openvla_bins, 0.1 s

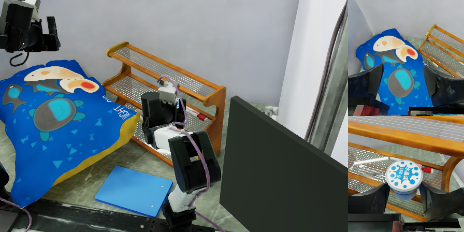R 5 -14 1348, 40 -43 81, 92 22 -34, 65. L -410 -231 1234, 10 -34 94, 99 1 -10, 88. Camera 1030, 0 -79 -61

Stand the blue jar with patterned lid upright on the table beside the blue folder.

125 134 119 128 130 129 157 128 128 128 128 128 128 255
